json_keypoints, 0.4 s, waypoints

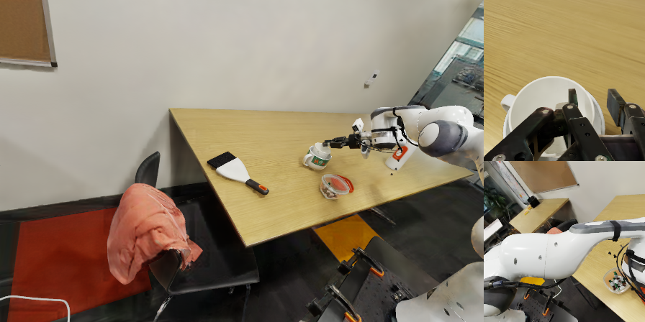R 600 -589 129, 80 19 -57, 19 -98 -5, 36. Camera 287 632 671, 43 -70 -57, -69 -66 28
{"arm": {"points": [503.6, -611.8, 197.2, 594.4, -561.8, 130.7, 605.2, -616.3, 127.7]}}

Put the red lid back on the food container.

{"arm": {"points": [493.5, -613.8, 228.6, 580.9, -562.7, 158.4, 592.8, -617.4, 155.7]}}
